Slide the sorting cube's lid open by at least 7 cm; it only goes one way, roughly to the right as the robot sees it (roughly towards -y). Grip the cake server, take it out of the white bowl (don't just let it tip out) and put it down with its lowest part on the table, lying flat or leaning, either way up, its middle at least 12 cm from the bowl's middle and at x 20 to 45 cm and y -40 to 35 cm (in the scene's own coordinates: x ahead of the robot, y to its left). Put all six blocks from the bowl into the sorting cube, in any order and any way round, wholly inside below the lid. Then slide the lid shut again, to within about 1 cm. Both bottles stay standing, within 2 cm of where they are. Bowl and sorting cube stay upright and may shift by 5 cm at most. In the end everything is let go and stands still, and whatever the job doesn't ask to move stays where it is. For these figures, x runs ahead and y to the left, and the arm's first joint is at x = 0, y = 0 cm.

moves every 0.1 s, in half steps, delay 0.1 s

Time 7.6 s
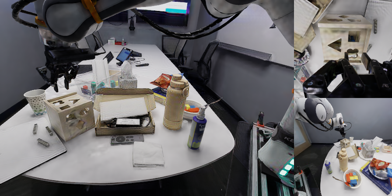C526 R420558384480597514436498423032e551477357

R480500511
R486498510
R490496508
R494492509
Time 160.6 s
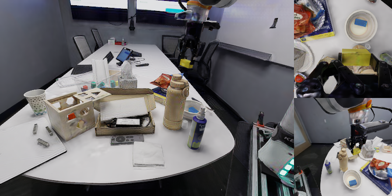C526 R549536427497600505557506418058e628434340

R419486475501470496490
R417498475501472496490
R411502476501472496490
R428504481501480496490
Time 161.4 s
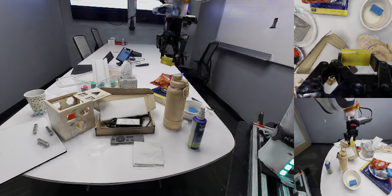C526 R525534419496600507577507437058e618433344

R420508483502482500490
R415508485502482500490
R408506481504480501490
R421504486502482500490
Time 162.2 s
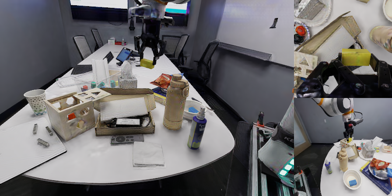C526 R502537413494599509588509454058e604435348

R418504483502482500490
R413504484502482500490
R406504483504478501490
R419504485504484501490
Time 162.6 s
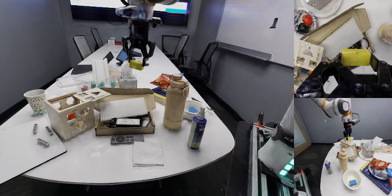C526 R490538410493599510592510463058e597437350

R416504483504482501490
R412504482504482501490
R404504482504478501490
R419502485504482501490
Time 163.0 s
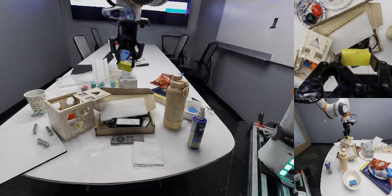C526 R478539406491599511596511473058e589440351

R415504485504482501490
R413504484504482499490
R404502480504480499490
R420502483502482498490
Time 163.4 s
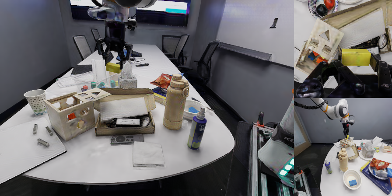C526 R466540403489599511598513483058e582444352

R420504483505480497490
R418504483505476497490
R410504479507472497490
R432502485505480497490
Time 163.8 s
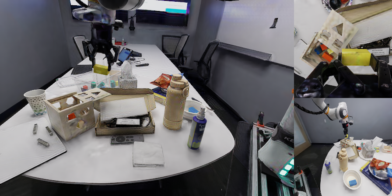C526 R454542400486598511599514494058e574449354

R430510485505480497490
R427516487507480497490
R427516487507480497490
R421528486507486495490
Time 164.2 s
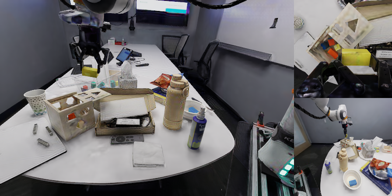C526 R444544397484598510599515505058e567456355

R419538485505492495490
R417542487505496495490
R430536491507498495490
R440534495507500497490
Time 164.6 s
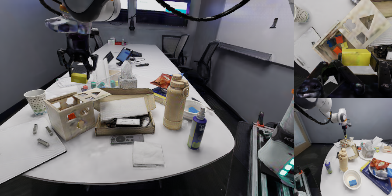C526 R433551394484598509598515510058e559464356

R449530499507502497490
R460524499507502497490
R465520500507502497490
R470514499507504497490
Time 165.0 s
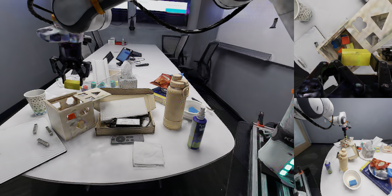C526 R427557393484598509598515512058e553473356

R476510498505504497490
R480506498505504497490
R482504497505504497490
R482504497507504497490
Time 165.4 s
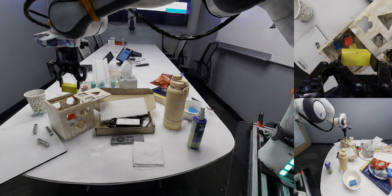C526 R424561393484598509598515512058e550478357

R483504495507504497490
R487500496507504497490
R491496496507504497490
R494492499507506497490
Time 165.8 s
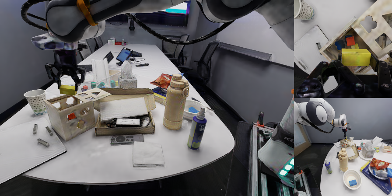C526 R422563392484598509598515512058e548481357

R498490500507506497490
R500488498507506495490
R500488498505506495490
R498490498505504497490
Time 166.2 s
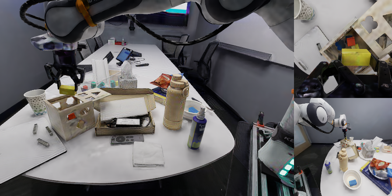C526 R421563392485598510598514512058e548482357

R498494500
hold
R501502504
R501502504
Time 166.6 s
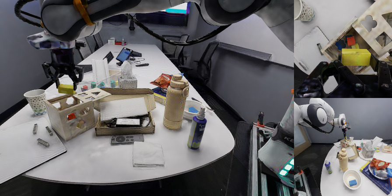C526 R421561392486598512599513511058e547483356

R501500504
hold
hold
hold
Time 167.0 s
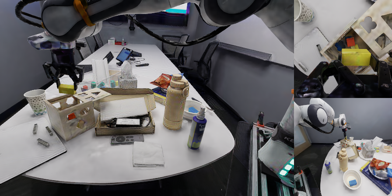C526 R421562392486598512599513510058e547484356

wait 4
R493524507489498504490
R481550515479496506490
R477570516479496506490
R472582517482494507490
R472580509487494506490
R469568500491494506490
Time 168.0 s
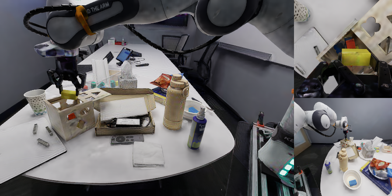C526 R420571395486599507599513510058e545490359

R470548495492496509490
R472536497492496509490
R474528497494496509490
R476520498494496509490
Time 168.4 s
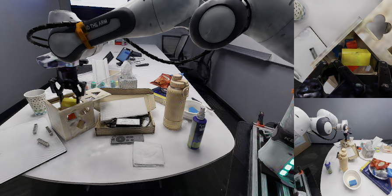C526 R419580395487599506599513510058e543498360

R478520498494496509490
R478518498495496507490
R478520498495496507490e497536508
R480518498495496507490
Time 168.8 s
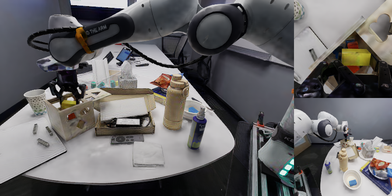C526 R418582395486599505599513510058e543501360

R489514496495496507490
R497506495495496505490
R496500497495496507490
R499500496495496505490
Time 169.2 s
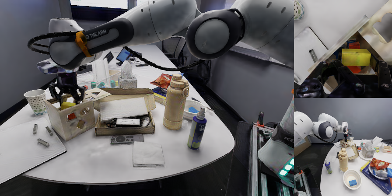C526 R417584395485599505599514510058e543503360

R499500496493496505490
R501498496493496505490
R501498496493496505490
R501498496493496505490
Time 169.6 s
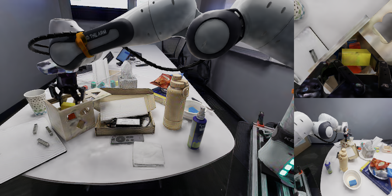C526 R417585395485599505598515510058e543503360

R505498497495498503490
R507500495
R507502493
R505502493
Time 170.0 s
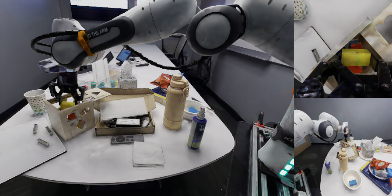C526 R416584395482598503598517511058e543501361

R503504496
hold
hold
hold
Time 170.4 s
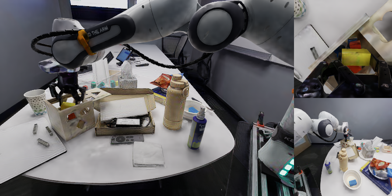C526 R417584394483599503598517511058e543500361

hold
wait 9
R498500502500500500514
R498500502500500500508
R500502500500500500508
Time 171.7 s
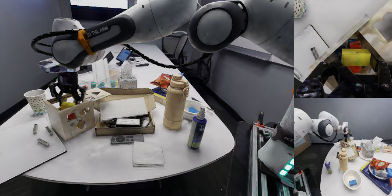C526 R417584394483598503598517511061e543500361

hold
R500504500
hold
hold
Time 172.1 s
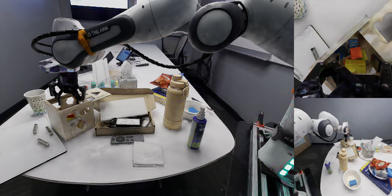C526 R417584395483598503598517511066e543500361

hold
hold
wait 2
R513462496
R525424494
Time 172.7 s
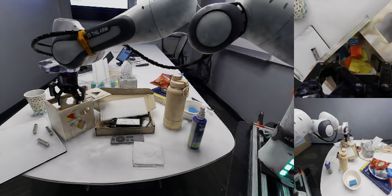C526 R417584395482598503598517511066e544499361

R540388495
R556364496
R581354501499500494500
R601356504498498491500
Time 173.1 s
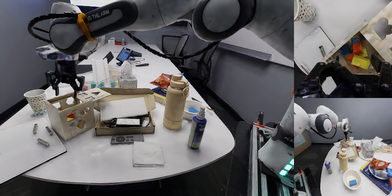C526 R417570395480598504597520511066e546491361

R626370509498498491500
R645384510498498491500
R624426500498498491500
R623450496497510493500
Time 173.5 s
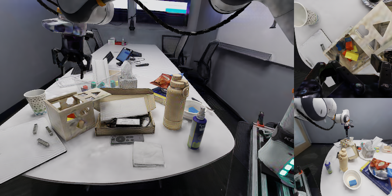C526 R427549400480598504598519511066e554473361

R619468493497520493500
R611480494497534495500
R600484496498546500500
R598488498500552500500
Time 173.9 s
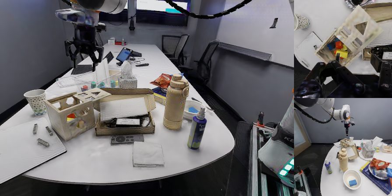C526 R439543402483598504599517501066e563461360

R598490498500556500500
R610492500500556500500
R618492501502558500500
R598494496504542501500
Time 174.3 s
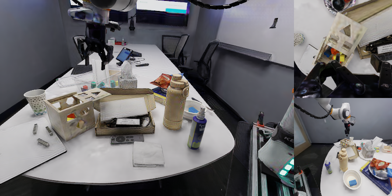C526 R449542405485599507595517475066e570454357

R602496496504542501500
R608496499504544501500
R592500497504536501500
R600498500504538501495
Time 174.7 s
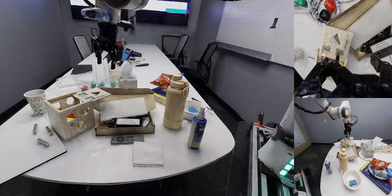C526 R460541407486599509588517455066e577448355

R606496501506542501495
R590498496506534501500
R598498496506536501500
R604498497504542501500
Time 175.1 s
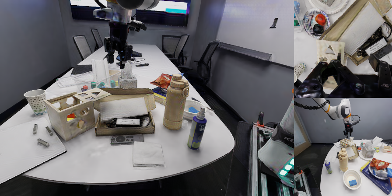C526 R471540410488599512578517439061e583444353

R589500494504534501500
R594498497504538501500
R602498498506542501500
R586500495506534501500
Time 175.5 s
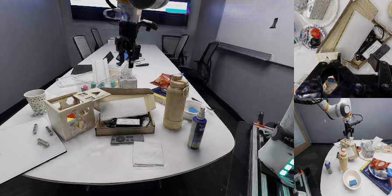C526 R481540413491599513565516425061e590440352

R594500495504536501500
R600498496504540503500
R584500495504532501500
R594500497504536501500
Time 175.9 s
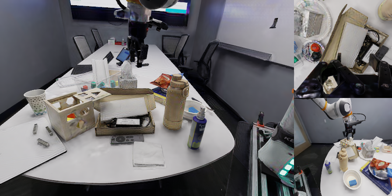C526 R492539415494599515549516415061e596438350

R602500498504542501500
R588502496504534501500
R598500498504536501500
R606500499504542499500
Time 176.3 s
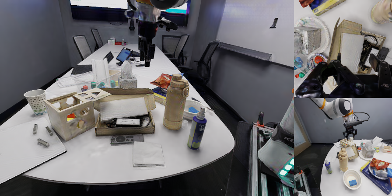C526 R501538418496599516533517407061e602436349

R590502496504534499500
R598500498504536499495
R606500499502540498495
R592502495503534496500
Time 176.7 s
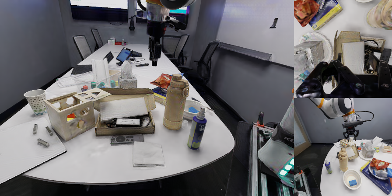C526 R511538421498599517515517403057e608435348

R600502496503536496500
R604502497505542497500
R589502494505534497500
R592504495504538499500
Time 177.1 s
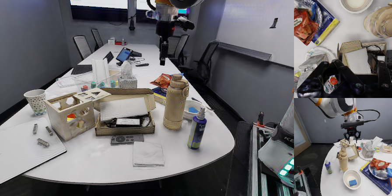C526 R522537423501599516496516401055e613434346

R596506495502542498500
R602510496503548496500
R602512496503552496500
R596516495505554497500
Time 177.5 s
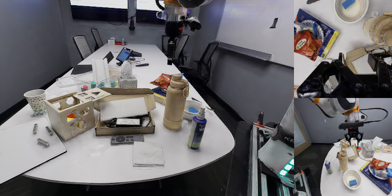C526 R532537426504599515474515405055e618433345

R591520492505554497500
R585522491505554497496
R579524490503556496500
R587536492503552496500
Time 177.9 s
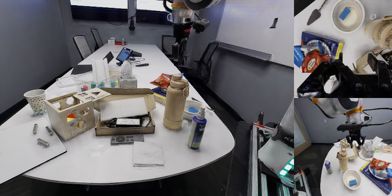C526 R542539428508599513449515415053e621433343

R595546493503548496500
R581542488503534496500
R577552488505528497500
R571562489507524497500
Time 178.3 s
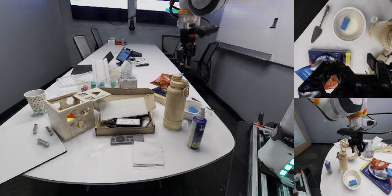C526 R552544429511599509431514429051e622433343

R573576489506524499500
R561566487506518499500
R553574487506518499500
R545584486507518497500
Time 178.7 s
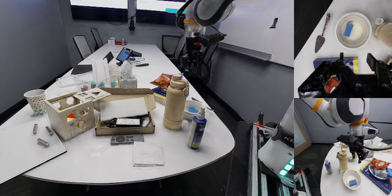C526 R560552430512599508423514438051e622433344

R545598486505520497500
R537584484505516497500
R533588484505516497500
R530592483505518497500
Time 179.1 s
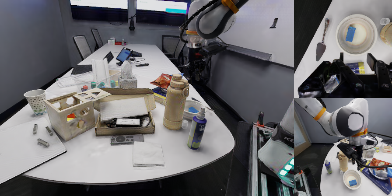C526 R565563430513599507417515445051e619434347

R528598481504520499500
R524586480502516498500
R522578482503514496500
R520568481502512498500
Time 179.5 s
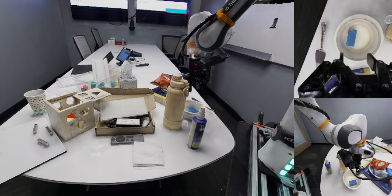C526 R567574429514599506413515454051e613435352

R516562481502510498500
R516554479502508498500
R516548479502508498500
R514540478502506498500
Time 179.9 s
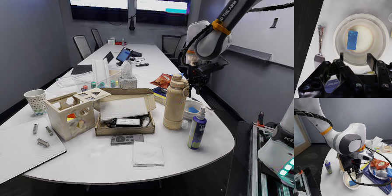C526 R568582430515599506410516459051e608436356

R514534478502506500500
R514532478
R515530476502504500500
R515530476
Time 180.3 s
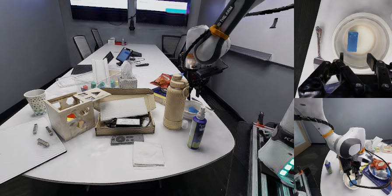C526 R569585430515599506409516461051e605437359

R513526474
R511520474
R511514476
R511512476
